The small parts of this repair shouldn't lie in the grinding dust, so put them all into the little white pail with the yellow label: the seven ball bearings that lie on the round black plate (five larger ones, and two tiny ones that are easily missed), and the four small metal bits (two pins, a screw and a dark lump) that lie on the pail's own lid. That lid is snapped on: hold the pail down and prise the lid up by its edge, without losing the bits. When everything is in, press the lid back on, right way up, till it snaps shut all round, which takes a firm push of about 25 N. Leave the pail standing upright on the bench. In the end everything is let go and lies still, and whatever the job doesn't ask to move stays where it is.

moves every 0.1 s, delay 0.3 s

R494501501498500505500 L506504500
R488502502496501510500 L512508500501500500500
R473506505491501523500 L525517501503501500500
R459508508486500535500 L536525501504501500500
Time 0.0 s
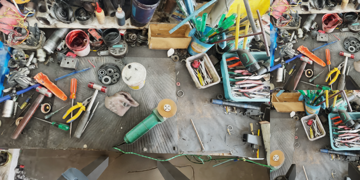C575 R586598265501590544600499498088 L401595271500588547600502497088

R446512511481498545500 L551535502506502499500
R438515514478495552500 L563543503507502499500
R433518518478492557460 L573550503508502499500
R432521520478490559460 L579554503509502499500
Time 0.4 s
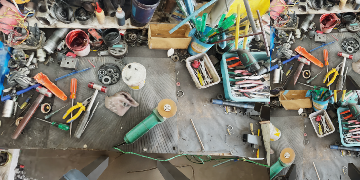C575 R579601266484592536598519497088 L407599271500587549600502496088

R433524523481488560460 L583556502509502499500
R435526525483487560490 L585557502509503498500
R438530527486488559460 L586557501509503498500
R440533529488489557473 L586558501509503498500
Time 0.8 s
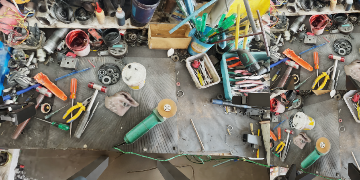C575 R562606270441579517579561497076 L424611272502583555600501494088

R444537531490493554487 L586558501509503498500
R446540533492496551487 L587559501510503499500
R450544535493502546495 L587559501510502499500
R452547537494506541500 L586559502510502499500
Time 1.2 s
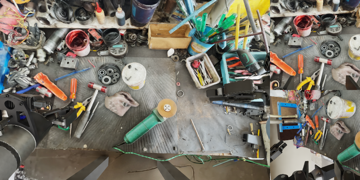C575 R547614276409542501542590495040 L445625273504579561600501492088

R460545534496509532500 L584561505510502498500
R468540529497510522500 L563547504507502498500
R470543530497513516500 L561549507507502498500
R472549533498516508500 L557554513508502499500
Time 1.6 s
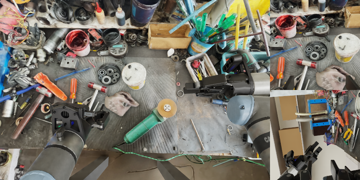C575 R534624285400505500505599490035 L465639274506574567600501490088

R472554537499519502500 L558562521509503499500
R475559539501518493500 L553568530509503499500
R477563540502517486500 L547571536509503499500
R483561537503512480500 L537566539508502499500
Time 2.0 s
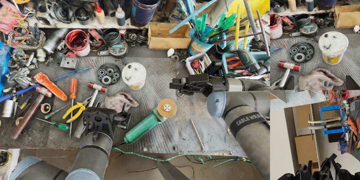C575 R527634292401492511491599488035 L480651277508569572599500488088

R487557533504507477500 L529562541507502499500
R492549528504502478500 L520553537506501499500
R495542523503499480500 L514546534505501499500
R497531517503497485500 L509535527504501499500
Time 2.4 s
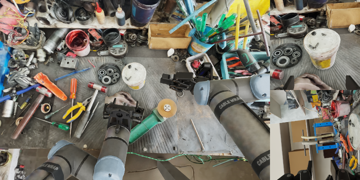C575 R522648302403503524500600490035 L491667286511564576599500486088

R498523512502497489500 L505527522
R499514507501498493500 L503518515
R499508504501498496500 L501511510
R499505503 L501506506
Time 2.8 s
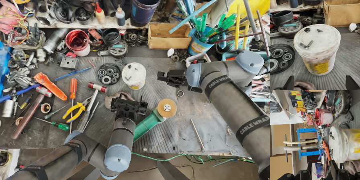C575 R521658307404517524516598493035 L494678293512561579599500485088

R499503502 L500503503
R499502501 L500501502
hold
hold
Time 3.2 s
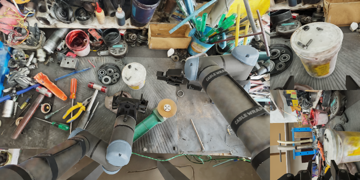C575 R521660308405520523519598494035 L495680295512560579599500485088

hold
hold
hold
R499504501500500501500 L501507509
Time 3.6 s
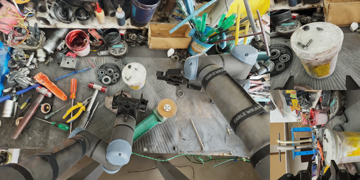C575 R521660308405520522519598494035 L495680296512560579599500485088

R497508501500501502500 L502513519
R495512502500501503500 L504521531
R493516501501501504500 L504527540
R492518502501500505500 L504524540
R492519502501500505500 L504520537
R492519502501500505500 L503513528
R492519502501500505500 L502508520
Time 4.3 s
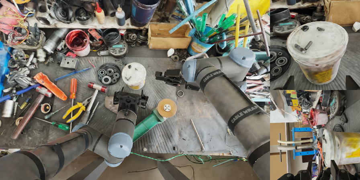C575 R520663309404518523517598494035 L495685303512560579599500485088

R492518502501500505500 L502505512
R493518502501500505500 L501503507
R495513501501500504500 L501501504500500501482
R496509500 L500501502500500501482
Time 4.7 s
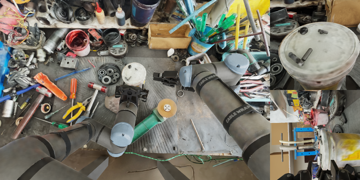C575 R518667309404513523513599496035 L496688310512560579599500485088

R498505500 L500501501500500501482
R499503500
L499501499499500500485
L499501499499500500485
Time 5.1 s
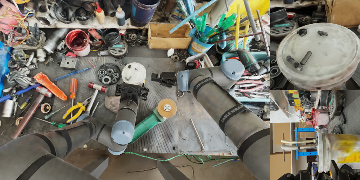C575 R516670310403510523509599496035 L497688311512560579599500485085

L499501499499500500485
hold
hold
hold
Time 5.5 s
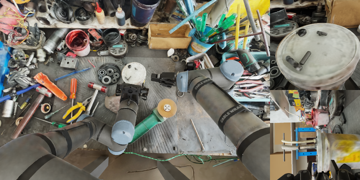C575 R516671310403510523509600497035 L497688311512560579599500485085

R494501502499500499491
R487502503499500499491
R481503505500500499491
R477503507
R480503506
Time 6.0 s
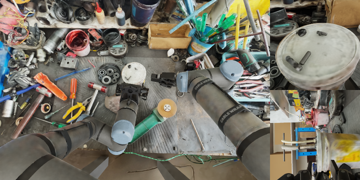C575 R515671310403510523510599496032 L497688311512560579599500485085

R483502505
R489501504
R492500503500500501500
R496500502
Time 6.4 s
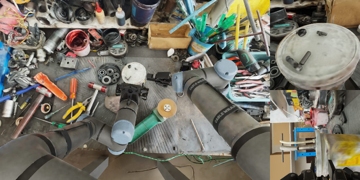C575 R511672311403511523510599496026 L497688311512560579599500485085

R497500502
R499500501500500500475
R499500501500500500475
R500500500500500500475
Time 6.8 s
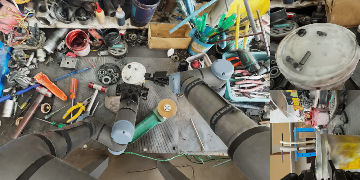C575 R509672312403510523509599496026 L497688311512560579599500485085

hold
R500499500500500500485
R500498500500500500485
R500498500500500500485
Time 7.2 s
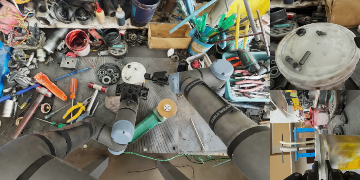C575 R509672312403510523509599495016 L496688311512560579599500485085

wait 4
R500498500501500500514
hold
R501499500
hold
R501499500500500500482
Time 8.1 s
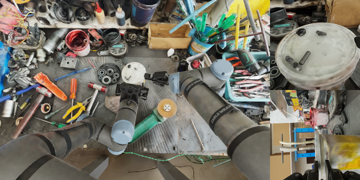C575 R509672312403510523510599495016 L497688311512560579599500485085

R501501500500500500471
R501502500499500500471
R501502500499500500471
R500502500499500500483
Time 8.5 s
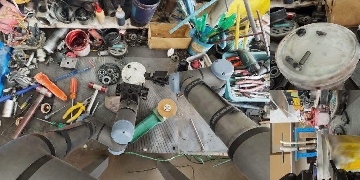C575 R509671312403510523509599496029 L497688311512560579599500485084

R500501500500500500488
R500501500500500500488
R500500500500500498488
R500498500499500497490
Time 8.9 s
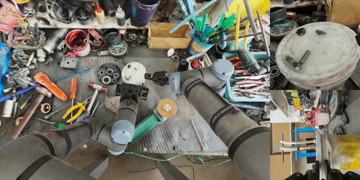C575 R509672312403510523509599496013 L496688311512560579599500485084

R499496500499500496490
R499494500499500495490
R499492501499500496490
R499490501
R499489501501500502490
R499489501502500506490
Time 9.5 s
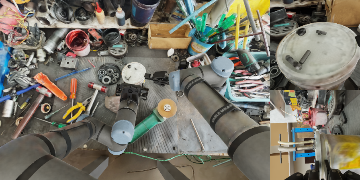C575 R509671312404514523513599494013 L497688311512560579599500485084

R499489501503500510490
R499489500504501513490
R499489499504500513490
R499489499504500512490
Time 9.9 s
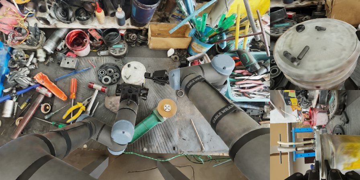C575 R509669312403512523511599495013 L497688311512560579599500485084

R499491499503500509490
R499493499502500505490
R499495499501500503490
R499496499
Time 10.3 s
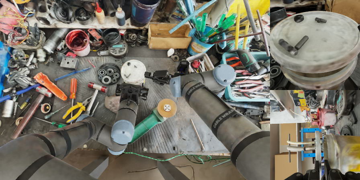C575 R509668312403501524501600498013 L497688311512560579599500485084

R499497500
R499497500
R499498500
hold
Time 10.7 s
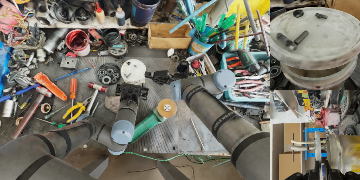C575 R509667312403499524498600498013 L497688311512560579599500485084

hold
hold
hold
hold
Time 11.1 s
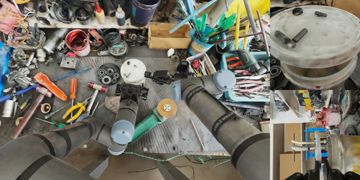C575 R509666312403498524498600499013 L497688311512560579599500485084

R506500500 L500500500500500500514
R511499500
R523498499500502500490 L499491493
R533497499500503499490 L498483486
R543496499500504499490 L498461471498498500500
R550496499500505499490 L500441459496496499500
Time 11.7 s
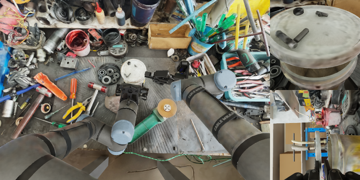C575 R510666312403498524498600499013 L496688311512560579599500485084

R555495498500505499490 L506427454487490497500
R544496499500504500490 L506436460487490497500
R545496498500504500490 L510432460480485495500
R532497499 L509446469483487496500
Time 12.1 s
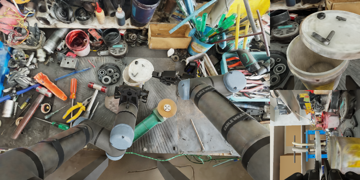C575 R520665312404499527499600499013 L496679304510563577599499487087

R534497499500503500490 L517444475476482495460
R525498499 L517453481479484495460
R530497499500502499490 L525447484472479494460
R523498499 L522455487476482495490
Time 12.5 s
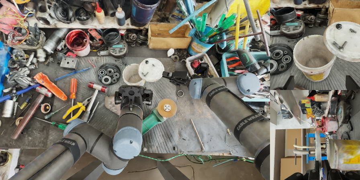C575 R530664311405499530499600499013 L498665296504574567600495499087

R525497500500502499490 L535465504468476493460
R525497500 L546475520461470492460
R523497500500502500490 L554488535458468491471
R521498500 L557498545457467491471
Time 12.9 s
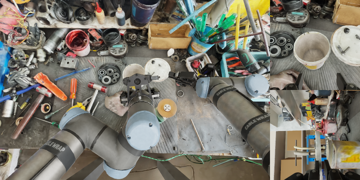C575 R536664311405500531499600499013 L503655293498587550598492517048

R515498500 L549502541464472493480
R510499500 L540504536471478494494
R506499500 L527503525481485496500
R503499500 L517502516489491498500
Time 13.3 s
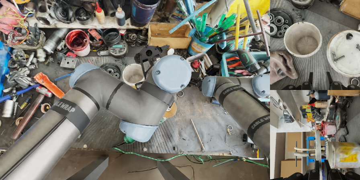C575 R541663311406500533499600499013 L516652301496599517590496543020

R502499500 L509501509494495499500
L505501504497498500500
L503500502
L502500501
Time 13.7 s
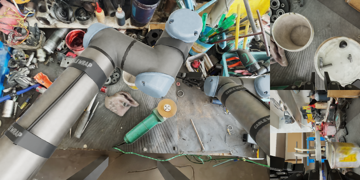C575 R542663311406500533499600499013 L522653307498600501584501554019

hold
hold
hold
hold
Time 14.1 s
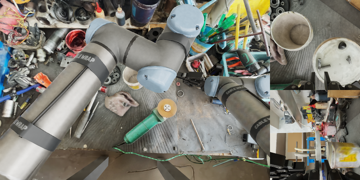C575 R543663311406500533499600499013 L523653307498600499584502555019

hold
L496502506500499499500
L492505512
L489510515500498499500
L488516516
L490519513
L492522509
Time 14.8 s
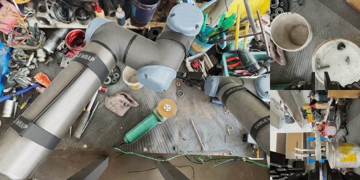C575 R543663311406500533499600499013 L522654309498600500583502555019

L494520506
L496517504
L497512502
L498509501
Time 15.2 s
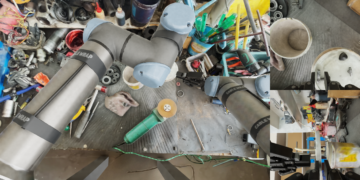C575 R543663311406500533499600499013 L520658312499600500583501556019

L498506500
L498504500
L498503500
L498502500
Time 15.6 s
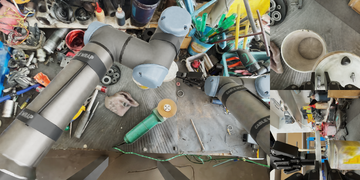C575 R543663311406500533499600499013 L520660312499600500583501556019

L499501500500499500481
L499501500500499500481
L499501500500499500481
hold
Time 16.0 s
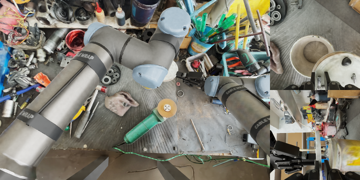C575 R543663311406500533499600499013 L520661312499600500583501556019

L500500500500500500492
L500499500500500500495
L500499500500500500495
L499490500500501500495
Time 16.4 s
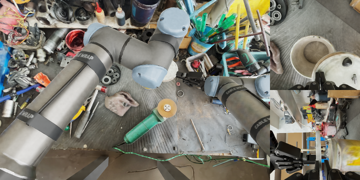C575 R543663311406500533499600499013 L519661312499600500582501557005

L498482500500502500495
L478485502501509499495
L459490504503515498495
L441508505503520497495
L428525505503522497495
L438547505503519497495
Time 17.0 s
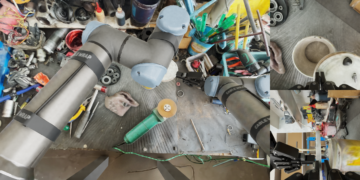C575 R543663311406500533499600499013 L517659313499600500584501554005

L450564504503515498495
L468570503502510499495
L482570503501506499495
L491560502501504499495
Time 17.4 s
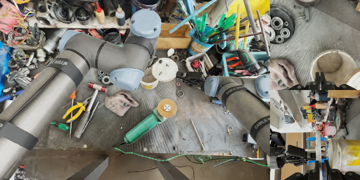C575 R543663311406500533499600499013 L501666314502600502592498539005

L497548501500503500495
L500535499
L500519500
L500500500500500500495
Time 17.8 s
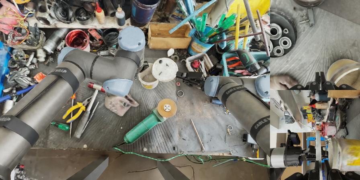C575 R543663311406500533499600499013 L497682315502600503594497534005

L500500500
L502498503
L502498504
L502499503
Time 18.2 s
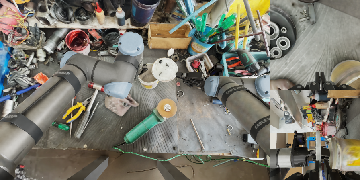C575 R543663311406500533499600499013 L496684314502600502594497533005

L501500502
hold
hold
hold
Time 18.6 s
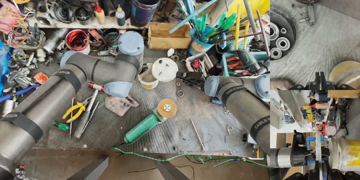C575 R543663311406500533499600499013 L496684315502600503594497534005

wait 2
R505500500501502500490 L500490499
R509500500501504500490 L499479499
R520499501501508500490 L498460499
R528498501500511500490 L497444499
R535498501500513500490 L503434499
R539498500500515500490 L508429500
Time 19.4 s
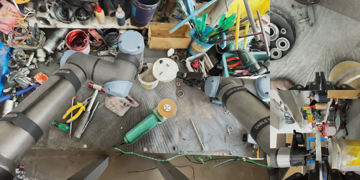C575 R544663311406500535499600499013 L496681315502600503594497533005

R537498500500514500490 L527442502
R534498500500513500490 L545457503
R527498500500511500490 L554484504
R521498500500508500490 L558509505
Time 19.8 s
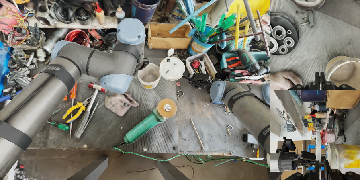C575 R552663311411500545499600499013 L497666315502600503594497533005

R514498500501506499490 L544535504
R509499500501503499490 L531553503
R505499500 L518563502
R502499500 L509568501
